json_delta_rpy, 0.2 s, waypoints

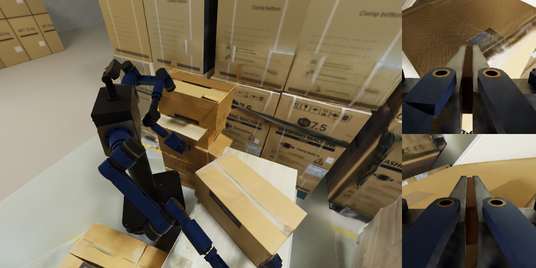R 581 -795 200, 63 30 -72, -73 -7 -68, 0. L 319 -184 295, 67 -32 -68, 75 25 62, 0. Camera 195 -957 1150, 18 73 -66, 97 -24 0

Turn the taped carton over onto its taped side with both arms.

{"right": {"position": {"x": -4.9, "y": 9.5, "z": -1.5}, "rotation": {"roll": 1.1, "pitch": 0.2, "yaw": 1.0}}, "left": {"position": {"x": 4.6, "y": 1.6, "z": 2.2}, "rotation": {"roll": 0.0, "pitch": -0.1, "yaw": 0.2}}}
